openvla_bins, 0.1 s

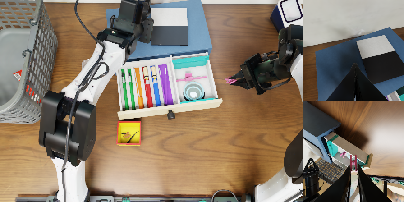R 247 -64 814, -57 12 81, 44 88 17, 13. L -33 -246 853, 19 -45 87, 97 25 -8, 0. Camera 898, 0 -33 -94

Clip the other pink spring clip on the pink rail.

110 124 132 107 133 137 0 128 128 128 128 128 128 0
